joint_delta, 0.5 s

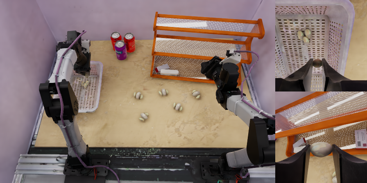R joints 5 83 44 26 2 28, 447 -253 188, 97 5 -24, -6 -90 -44, 42. L joints 6 115 105 -58 2 4, 440 345 133, 36 0 -93, 2 -100 1, 18. Camera -158 29 963, 51 5 -86, 3 -100 -4

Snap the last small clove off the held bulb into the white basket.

R451689711516565233458 L526577393634498535518
